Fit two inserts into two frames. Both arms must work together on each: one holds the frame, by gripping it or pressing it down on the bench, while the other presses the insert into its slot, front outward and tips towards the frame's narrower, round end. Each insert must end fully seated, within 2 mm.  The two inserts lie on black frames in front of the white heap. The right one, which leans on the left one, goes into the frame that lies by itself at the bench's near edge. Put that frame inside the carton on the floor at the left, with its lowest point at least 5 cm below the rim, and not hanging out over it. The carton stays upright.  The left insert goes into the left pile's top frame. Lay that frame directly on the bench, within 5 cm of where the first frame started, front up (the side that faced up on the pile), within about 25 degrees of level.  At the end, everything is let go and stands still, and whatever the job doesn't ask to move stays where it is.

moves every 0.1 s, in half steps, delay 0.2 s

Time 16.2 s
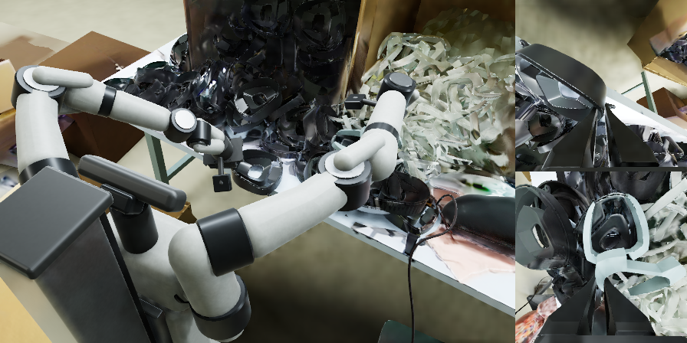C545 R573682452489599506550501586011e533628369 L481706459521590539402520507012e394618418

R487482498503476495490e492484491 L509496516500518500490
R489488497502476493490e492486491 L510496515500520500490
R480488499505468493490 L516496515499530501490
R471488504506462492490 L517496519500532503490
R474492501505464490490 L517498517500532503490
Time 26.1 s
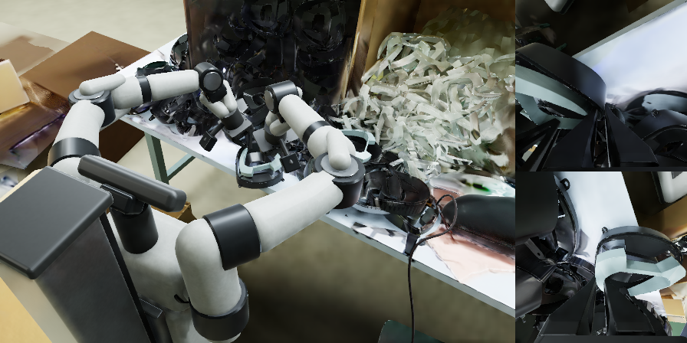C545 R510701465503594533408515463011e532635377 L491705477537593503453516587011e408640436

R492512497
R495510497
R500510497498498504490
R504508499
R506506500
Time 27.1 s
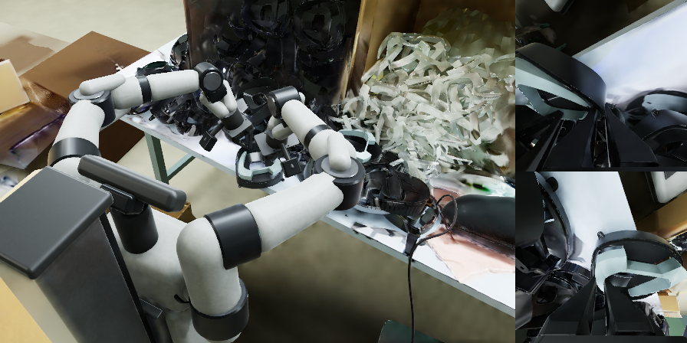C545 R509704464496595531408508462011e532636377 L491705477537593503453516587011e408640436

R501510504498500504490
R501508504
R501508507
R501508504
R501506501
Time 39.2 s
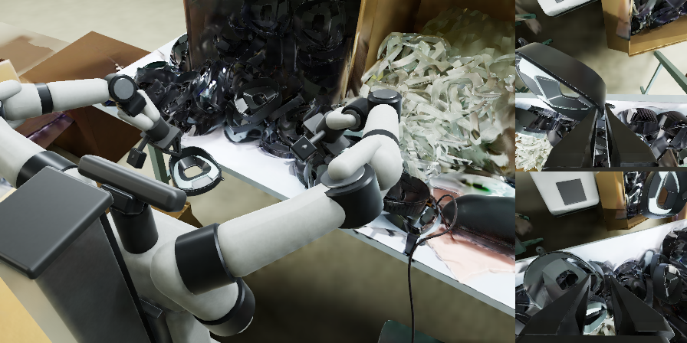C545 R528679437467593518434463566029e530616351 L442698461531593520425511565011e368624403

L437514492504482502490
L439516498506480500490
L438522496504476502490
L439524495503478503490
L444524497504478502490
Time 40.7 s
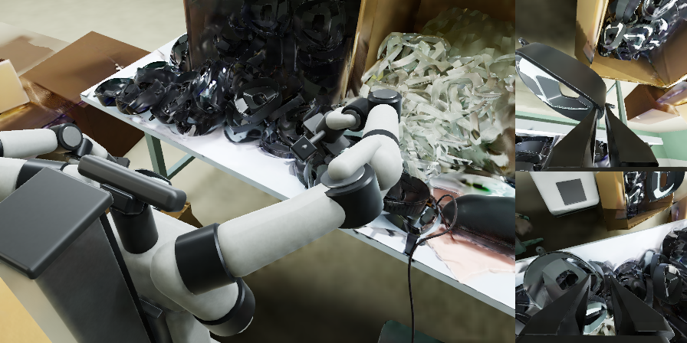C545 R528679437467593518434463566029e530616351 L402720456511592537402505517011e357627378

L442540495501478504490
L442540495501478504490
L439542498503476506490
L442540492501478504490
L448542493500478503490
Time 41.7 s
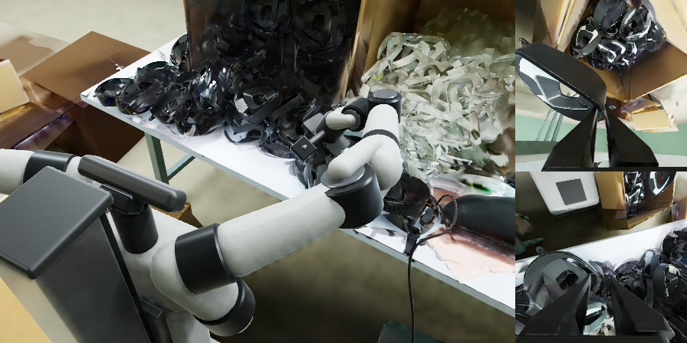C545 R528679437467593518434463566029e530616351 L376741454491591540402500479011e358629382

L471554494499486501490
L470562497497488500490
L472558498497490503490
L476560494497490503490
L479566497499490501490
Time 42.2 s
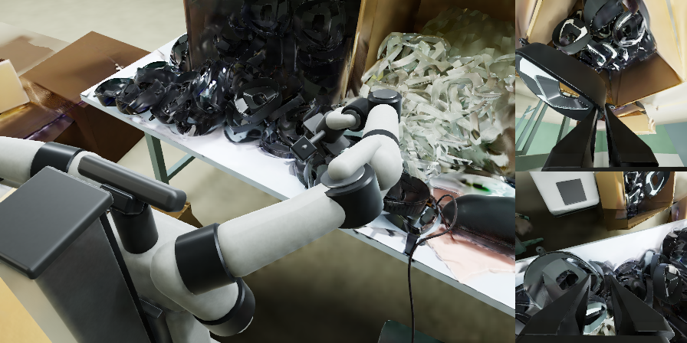C545 R528679437467593518434463566029e530616351 L366754454483591538407498464011e360633395

L482562498497490503490
L487562504499490501490
L487566509500490500490
L487560504499492501490
L487564498497492503490
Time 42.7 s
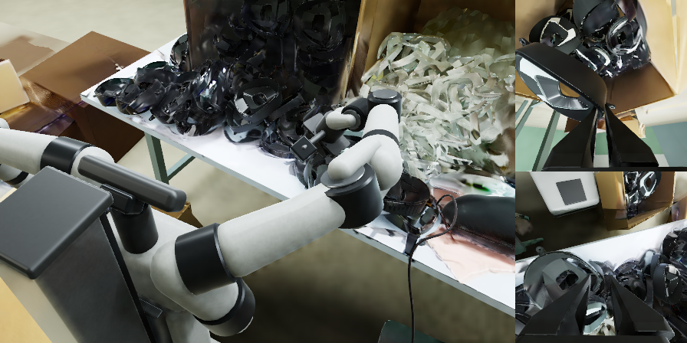C545 R528679437467593518434463566029e530616351 L360770454477591534411495455011e364642408

L488562505499490501490
L490558504499490501490e507556523
L496536498
L488530495499496501490
L482528498500496503490
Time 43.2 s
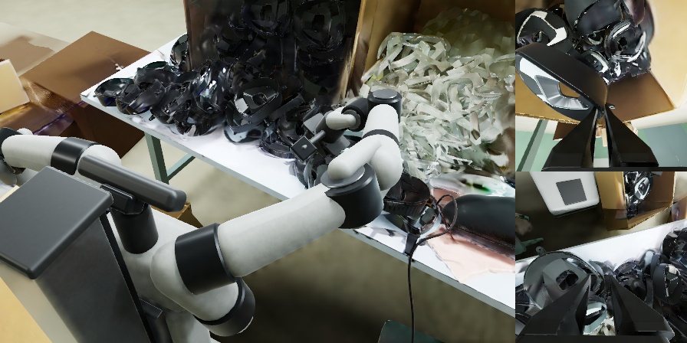C545 R528679437467593518434463566029e530616351 L358784455474592531415494448011e367655417

L490528504501494501490
L503524506
L500520506500498500490
L494516503500496500490
L496512504
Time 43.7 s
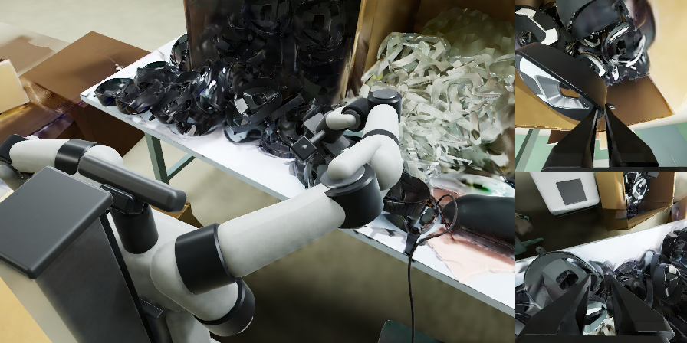C545 R528679437467593518434463566029e530616351 L356790454472591529417491446011e368661418

L500512503
L500512503
L500512503500498500490
L498510504
L500506506
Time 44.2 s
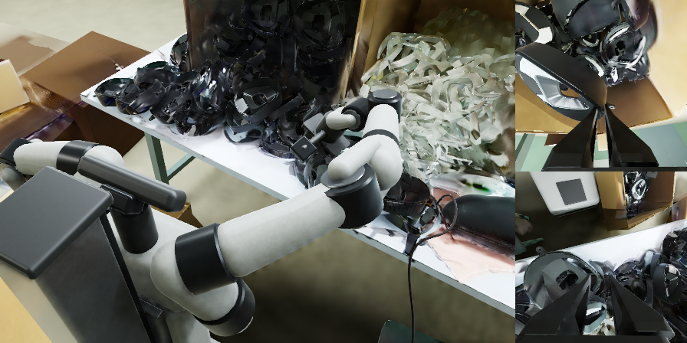C545 R528679437467593518434463566029e530616351 L354793454471591528417491444011e369664419

hold
hold
hold
L501504501
L501508501
L500512500
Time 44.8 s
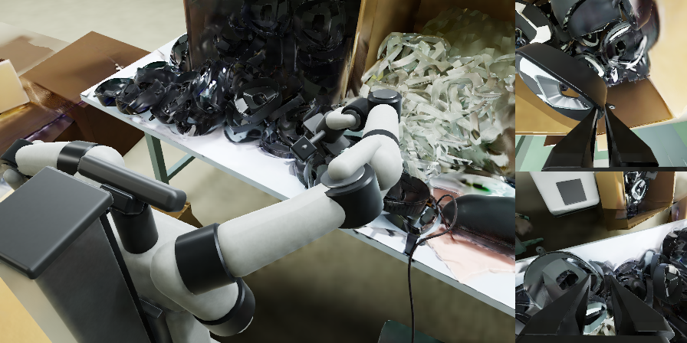C545 R528679437467593518434463566029e530616351 L354794455470591528418491444011e369665420

L500510500
L501508499
L501510501
L501512501500500497490
L503508500
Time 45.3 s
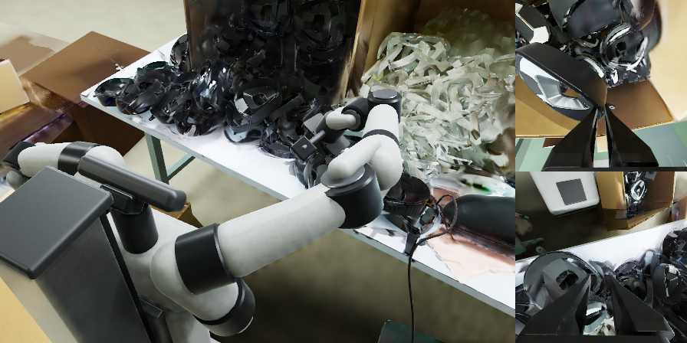C545 R528679437467593518434463566029e530616351 L354796455470591528418490444011e370667420

L501508499
L500510503
L501512501499502499490
L503508500
L500508500
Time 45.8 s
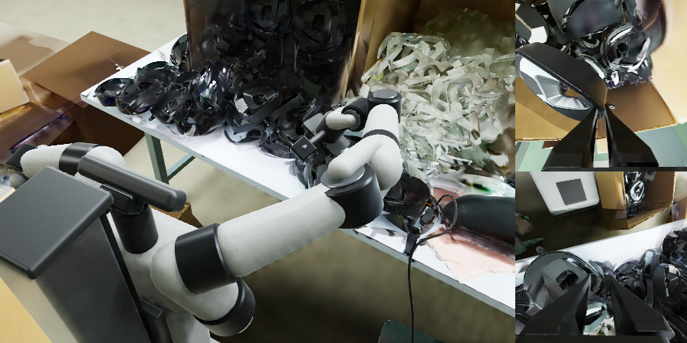C545 R528679437467593518434463566029e530616351 L354799455471592528418491444011e370669420

L500510503
L501512501
L506510500
L509512498499502496490
L510514496
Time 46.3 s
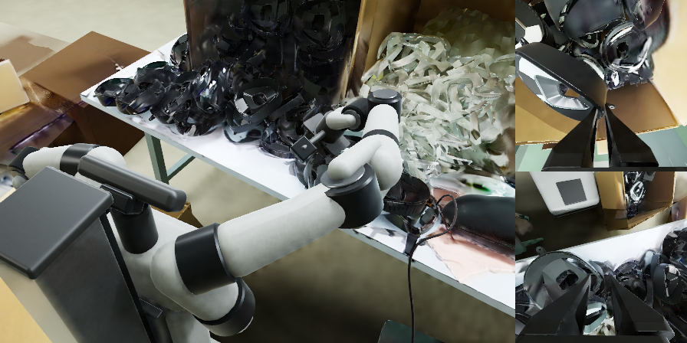C545 R528679437467593518434463566029e530616351 L353800455471591528418491444011e371671421

L500500500500500500490
L500500500
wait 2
L501502499500500500517
L501502499500500500517
L501500499500500500514
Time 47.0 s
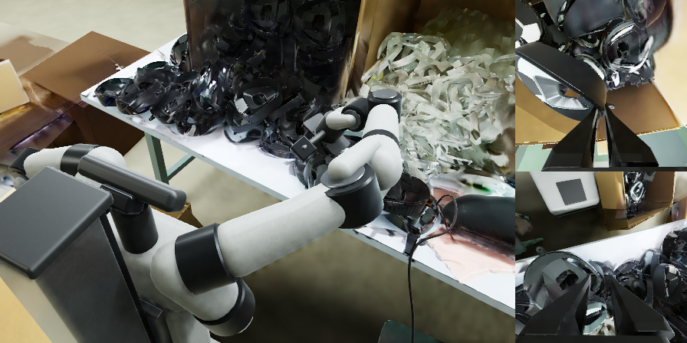C545 R528679437467593518434463566029e530616351 L352801456471592528418492444012e371672421

hold
hold
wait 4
L506480495
L512460489
L515424492501504501500
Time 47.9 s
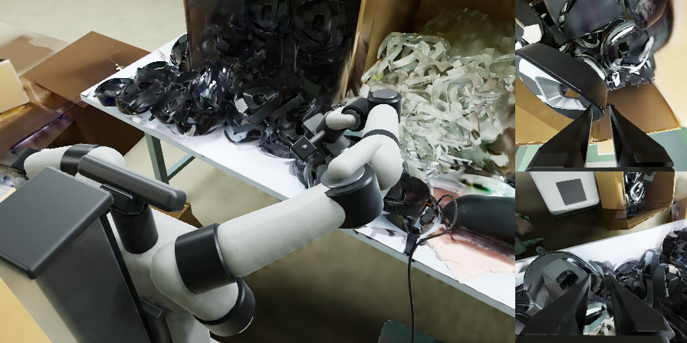C545 R528679437467593518434464566029e530616351 L353801455472592528417492444027e371670420

L516394499504508502500
L518380514507512502500
L517380525507514502500
L521382524506516500500
L522384518504516502500
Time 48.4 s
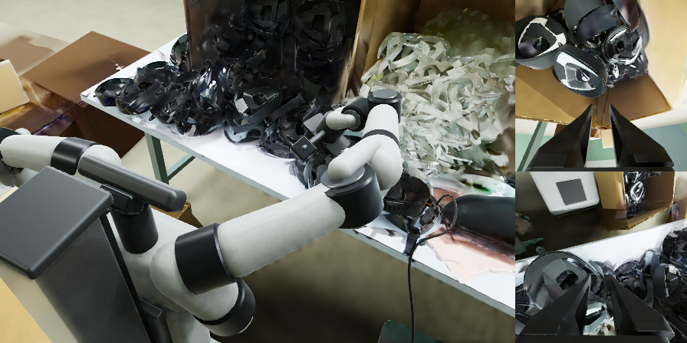C545 R528679437467593518434464566029e530616351 L359780453474592530414492449027e366652414

L526386514504514502500
L530386516506514500500
L542392514506518500500
L547396514504520502500
L560404513504522502495
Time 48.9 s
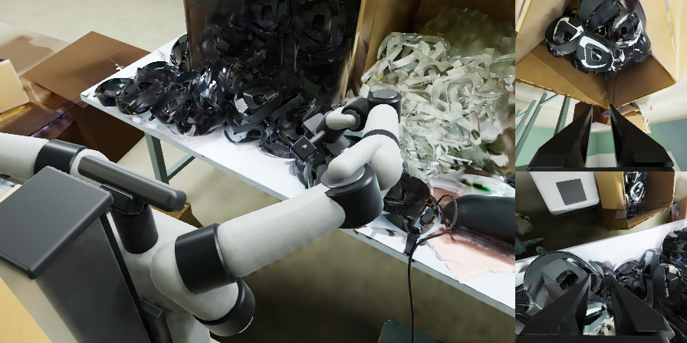C545 R528679437467593518434464566029e530616351 L368752456479591535408493462027e360633396

L568406519508526500495
L577414514507528499500
L579420513506526500500
L583424515505526503500
L584426513505526503500
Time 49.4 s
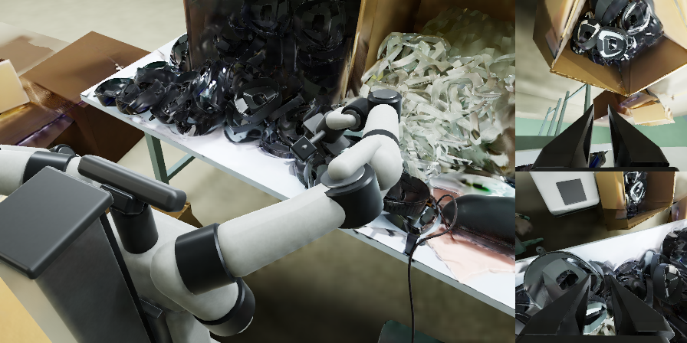C545 R528679437467593518434464566029e530616351 L386730458488590541402495483022e357628380

L587426511506526500500
L592428509504528499500
L592428509503528500500
L590428508503528500500
L593428508504528502500
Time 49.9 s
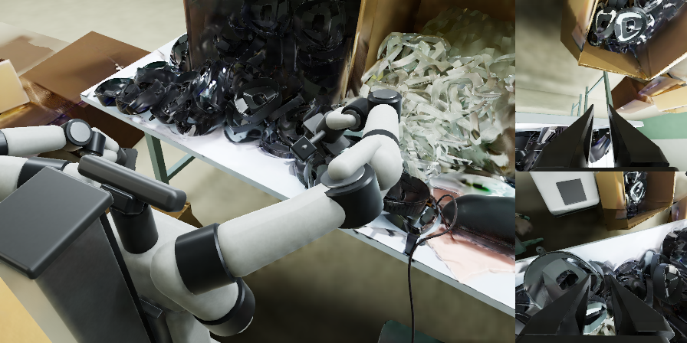C545 R528679437467593518434464566029e530616351 L407711461497589546400494505022e358626380

L592430507504528502500
L594434510504530502500
L596436514504528502500
L583450517503524500500
L570462518503522500500
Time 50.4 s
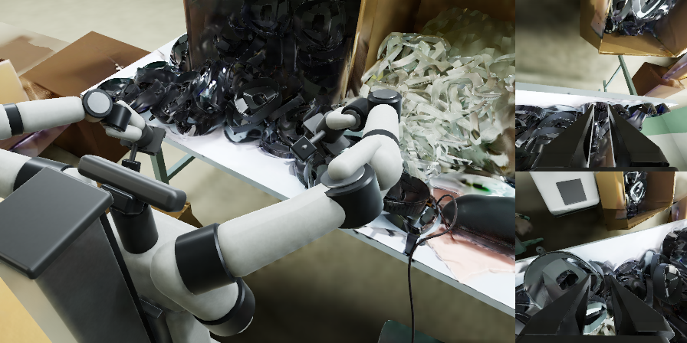C545 R528679437467593518434464566029e530616351 L431693464509587548404494529022e361624389

L563470516501520501500
L545480508500512500500
L546484510500514500500
L554482519501518501500
L569474524503522500500
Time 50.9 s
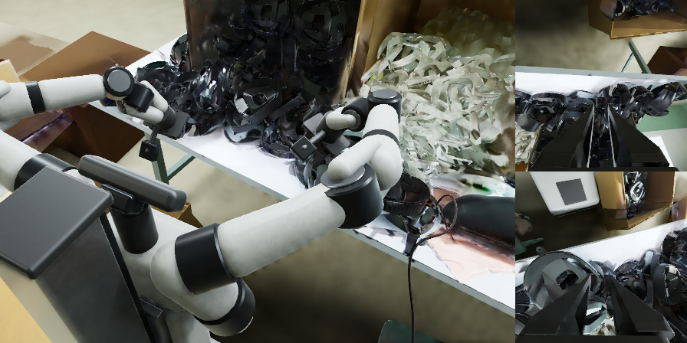C545 R528679437467593518434464566029e530616351 L446684468516586548410493543022e367622401

L546488510501516499500
L545490514501516499500
L555486526503518500500
L570482531503522500500
L547494514501516501500
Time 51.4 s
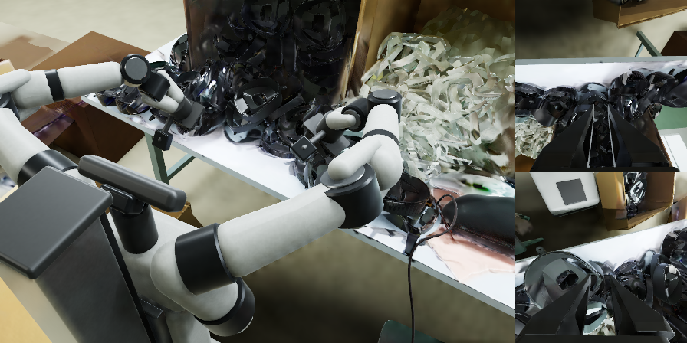C545 R528679437467593518434464566029e530616351 L459680473523585547417492555022e374622410

L544496517501514501500
L554490527501518501500
L570486534503520500500
L547498517500514500500
L546500515500514500500
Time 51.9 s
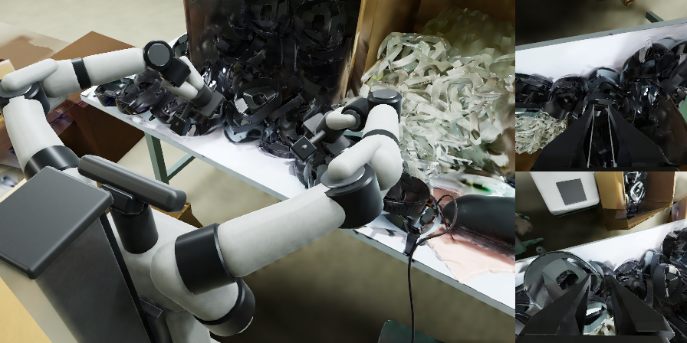C545 R528679437467593518434464566029e530616351 L472676480529584545425491566022e384624420

L555492526503518500500
L565488528503520500500
L546498513500516500500
L538500512500512500500
L533498516501510501500
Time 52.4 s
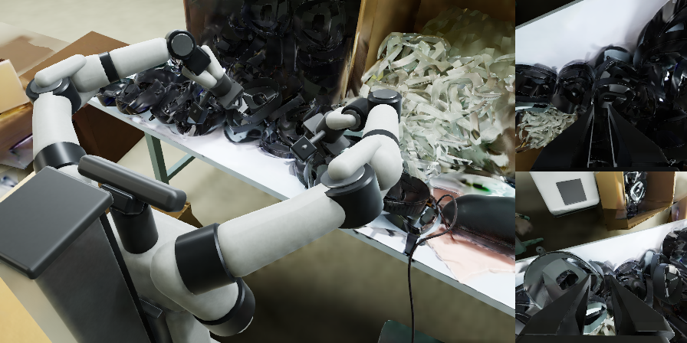C545 R528679437467593518434464566029e530616351 L485673485536583542435490575022e395628429

L535496515501510501500
L529498506500510500500
L522498507500508500500
L515500508
L514500506500504500500
